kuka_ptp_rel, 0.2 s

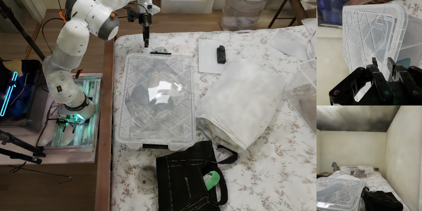R joints 24 38 39 -89 -47 60 62, 402 288 312, 1 -87 -49, -14 49 -86, 26. Camera 442 -548 1196, 1 45 -89, 100 -4 0

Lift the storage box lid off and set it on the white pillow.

PTP_REL {A1 0.74, A2 5.66, A3 4.11, A4 2.60, A5 -7.09, A6 -6.65, A7 3.96}
GRIP(26.3)
